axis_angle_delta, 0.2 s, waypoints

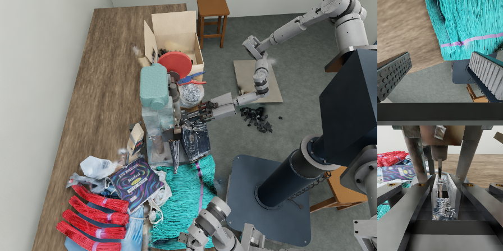R 504 -54 150, 86 30 -40, 33 -94 0, 14. L 370 434 140, -2 -1 -100, -2 -100 1, 81. Camera 380 483 950, 13 -52 -85, -97 -24 -1

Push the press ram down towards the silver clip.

right position: -0.7 -0.1 3.1; rotation: 0.34 -0.94 0.02 6.8; gripper: 0.7
